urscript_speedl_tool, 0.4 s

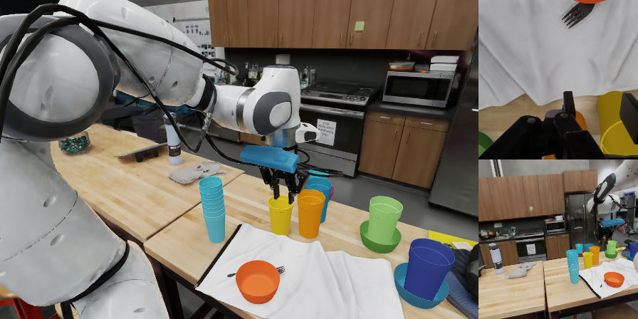R 99 423 630, 4 100 0, -80 3 60, 42. Camera 660, -2 43 90, 100 5 0

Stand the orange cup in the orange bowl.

speedl(in_tool([-0.093, -0.031, -0.017, -0.04, 0.00, 0.03]), a=5)
rq_move(135)
